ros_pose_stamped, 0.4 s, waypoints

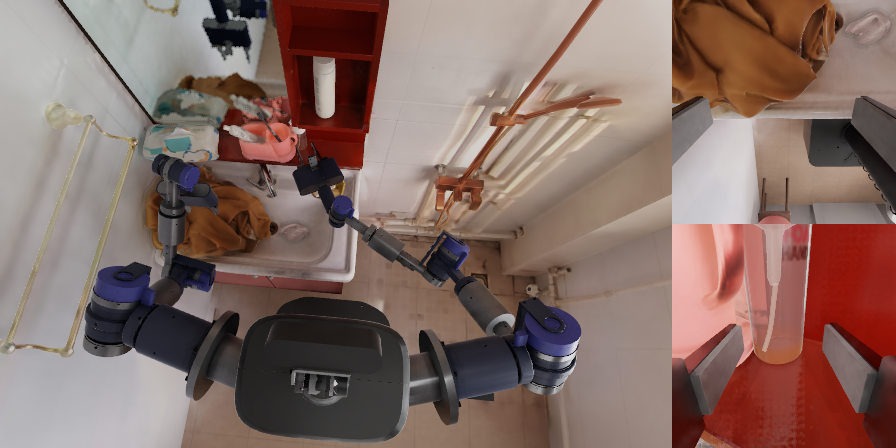R 666 145 31, 88 45 -15, 45 -89 0, 51. L 402 468 23, -2 -1 -100, 1 -100 1, 90. Camera -16 -10 1198, 33 2 -94, 9 -100 1
right_pose: {position: {x: 0.6656, y: 0.1451, z: 0.0307}, orientation: {x: -0.736, y: -0.177, z: -0.636, w: 0.150}}
right_gripper: {position: 0.0510}
left_pose: {position: {x: 0.4023, y: 0.4682, z: 0.0232}, orientation: {x: 1.000, y: 0.003, z: -0.010, w: 0.007}}
left_gripper: {position: 0.0896}

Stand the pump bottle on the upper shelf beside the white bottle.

right_pose: {position: {x: 0.6777, y: 0.1545, z: 0.0310}, orientation: {x: -0.736, y: -0.177, z: -0.636, w: 0.150}}
right_gripper: {position: 0.0503}
left_pose: {position: {x: 0.4041, y: 0.4683, z: 0.0251}, orientation: {x: 1.000, y: 0.003, z: -0.009, w: 0.007}}
